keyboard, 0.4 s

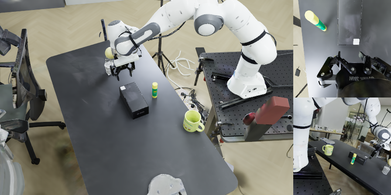R -131 1102 1008, 10 97 -22, -91 0 -42, 73. Camera 1206, 0 79 61, 100 0 0

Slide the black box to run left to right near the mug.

> f15 s1
